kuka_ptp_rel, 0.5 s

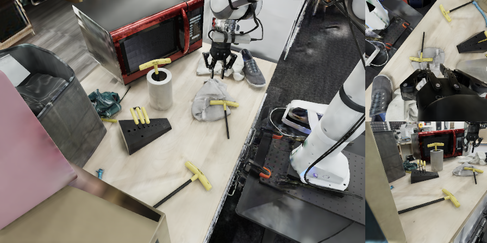R joints -18 2 -4 -126 21 109 24, 450 -96 145, -13 42 -90, 85 51 12, 35. Camera 246 659 824, 26 -56 -79, -90 -43 0

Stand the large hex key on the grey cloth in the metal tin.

PTP_REL {A1 -2.34, A2 3.69, A3 -1.68, A4 1.24, A5 2.05, A6 -4.04, A7 -2.87}
GRIP(34.3)
